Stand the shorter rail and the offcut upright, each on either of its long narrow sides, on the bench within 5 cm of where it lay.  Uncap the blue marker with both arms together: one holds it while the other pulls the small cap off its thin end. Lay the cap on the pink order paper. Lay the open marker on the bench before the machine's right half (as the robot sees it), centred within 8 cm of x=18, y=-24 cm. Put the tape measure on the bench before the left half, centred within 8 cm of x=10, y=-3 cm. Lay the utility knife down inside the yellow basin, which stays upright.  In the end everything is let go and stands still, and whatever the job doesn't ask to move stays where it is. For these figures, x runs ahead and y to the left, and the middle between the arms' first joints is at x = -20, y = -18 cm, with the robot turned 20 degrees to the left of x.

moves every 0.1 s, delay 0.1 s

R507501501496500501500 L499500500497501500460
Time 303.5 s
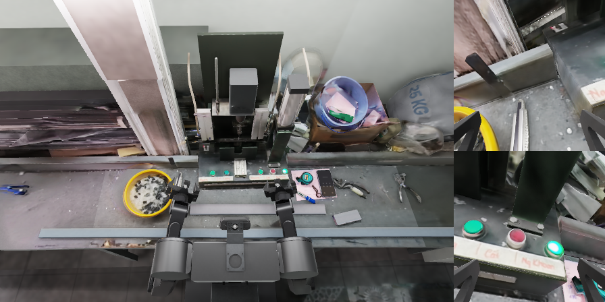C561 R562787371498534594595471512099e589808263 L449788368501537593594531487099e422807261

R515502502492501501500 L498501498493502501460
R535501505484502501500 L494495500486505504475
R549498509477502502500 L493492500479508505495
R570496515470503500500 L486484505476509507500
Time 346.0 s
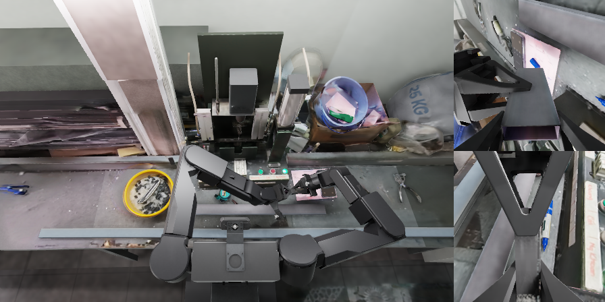C561 R576787354425566489474487596019e644728302 L568781352578555531443582497068e469715363

L500500500500500500505
hold
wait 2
R502500501 L497498499
R506502501 L493496498
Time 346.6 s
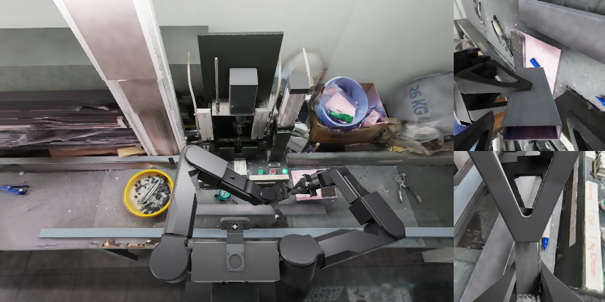C561 R576787354425566489474487596019e644728302 L568781352578555530443582497072e469714363

R518505499500502497490 L485493495497498501500
R530508496499504494490 L477491491495497501500
R550508487498507490490 L468494491488491500505e464513504
R562508481498509486490 L463501490480485501505e459523504
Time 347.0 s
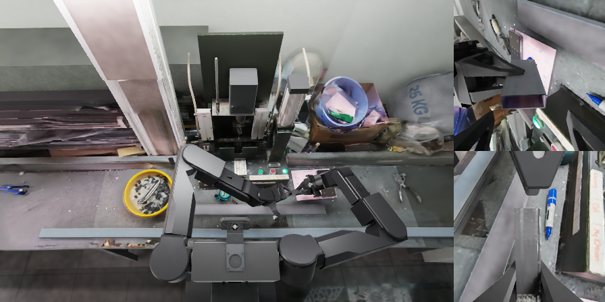C561 R586789353430571491474487596019e645725297 L561779351574559533442580487074e464716364

R569508474497510484490 L464513487471480501500
R569508469496510483490 L465521486467476502500
R569509467496511483490 L466522489466473501500
R569509466496510483490 L464523490465473502500
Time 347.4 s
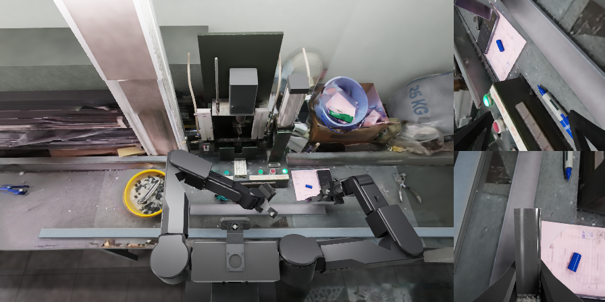C561 R613791345449586498484493598019e647717284 L548787347561575527455560434076e450729363

R567510467495510484490 L464524491465473502500e457549488
R564511469496510484490 L465523492466473502500e457550484
R552518473496509487490 L470521491469476501500
R542523475496507490490 L474516494475480501500
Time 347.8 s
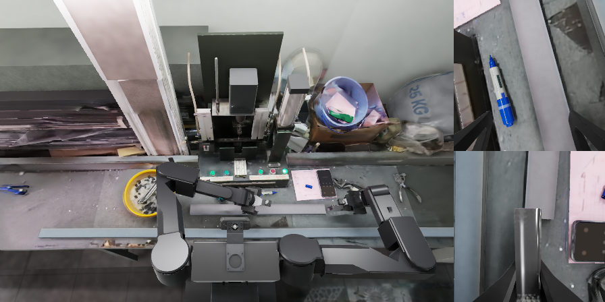C561 R637794335469595501495497600019e647711275 L535798344551586508487517402076e437745359

R525530483496504495490 L482509496484486501500
R514533487497503497490 L487505497491491500500
R506529491497502499490 L493501495495497500500
R500523492496502501490 L495499496
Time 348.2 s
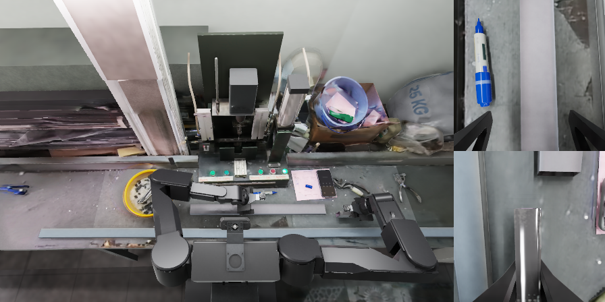C561 R646804331476597501498498600019e647710275 L531801343549587502501502400076e431751356

R498517497 L497499497
R497512497 L497498498
R498508496 L497498498
R498506496 L497499498
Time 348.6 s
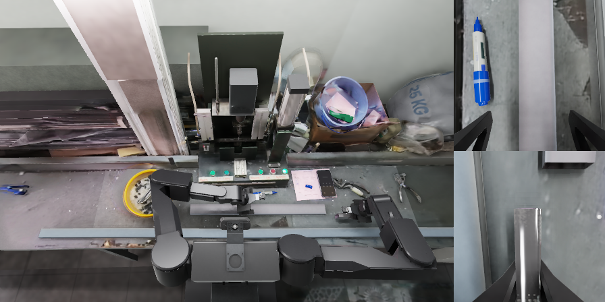C561 R646807332475597501499499600019e647712277 L531801343549587502501501400076e431751356

R497506496 L498500499
R497506496
R497506496
R498505498
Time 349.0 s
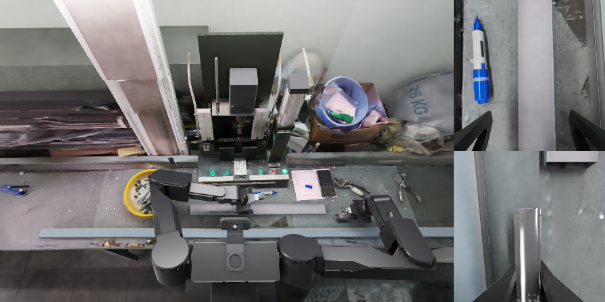C561 R645808331475597500499500600019e647712277 L530800343549587501501501400076e430751356

R499502499
hold
hold
hold
R500500500500500500528 L503504499500500504500
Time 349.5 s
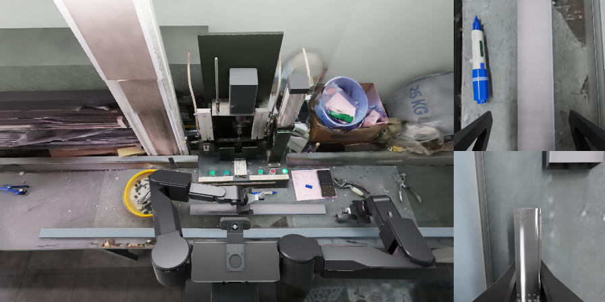C561 R645808331475597499499501600019e647712278 L530800342549587501501501400076e430751356

R500500500500500500528 L507508497500500508500
R500500500500500500525 L516517496500501513500
R500500500500500500506 L523526494500503518500
L519528498501502513500
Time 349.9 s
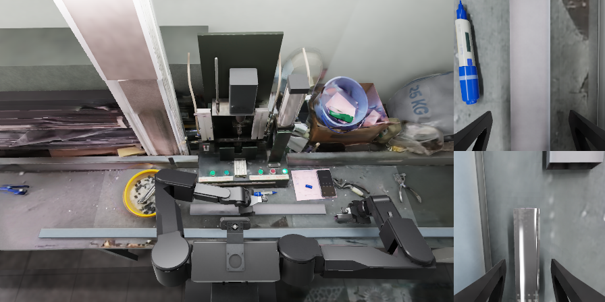C561 R645808331475597499499501600045e647712278 L532805340536593499501499400076e437752357

L512525504502500507500
L501519508501498504500
L501513508502498502500
R500496500 L501507505
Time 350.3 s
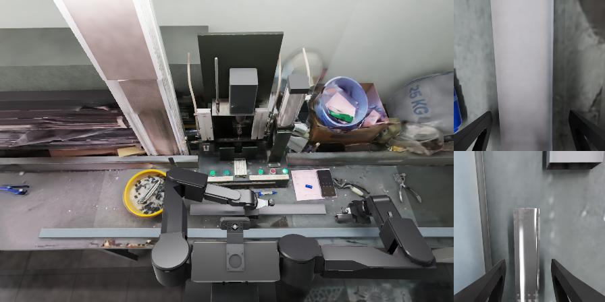C561 R645808331475597499499501600045e647712278 L535812340528596499500499400076e447753359

R500492500 L501505503
R496482501503499501500 L501504503e505493503
R493472503505499501500 L501504503e505492503
R479467501510498502505 L500504503
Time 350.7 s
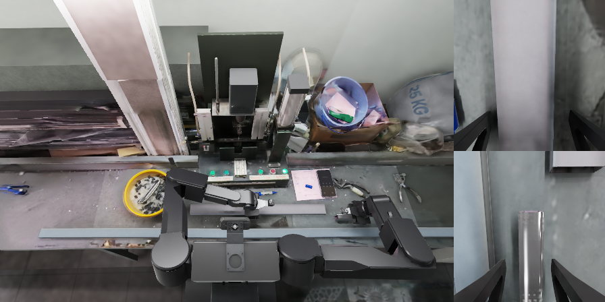C561 R643807329473596498499502600045e647711276 L535813339528596499501499400076e447753359

R468465504517497503505 L503500504
R449472498521494505500 L503499502500500500460
R437480494523493507500 L502499501500501500460
R427486487522491508500 L500500502500500500460
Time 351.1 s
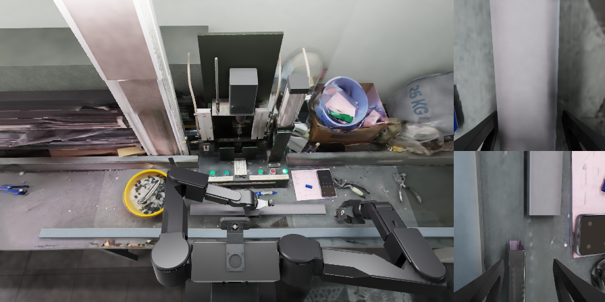C561 R627796332466591525496472596049e645702265 L535814340527596500501500400049e448752359

R424487488523492509500 L500500500500500500460
R423486488524492510500e495489490 L500500499500500500460
R423487487523492509500e499496501 L500500499500500500460
R424491482521492509500 L500497499
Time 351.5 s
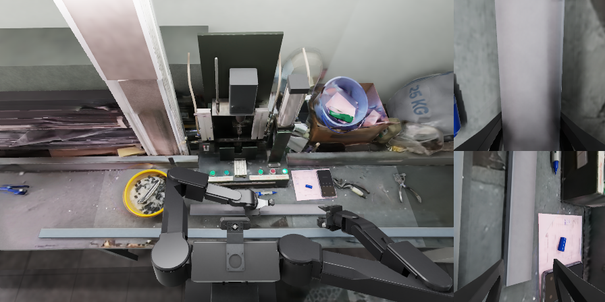C561 R603791332455573551494440580049e644699261 L535814341527596500501500400049e448752359

R422491482521491510500 L500493499
R421491486520492511500 L501484500499500500490
R418491490520491512500 L501476500497501499490
R425494493516492511500 L502469501494501498490
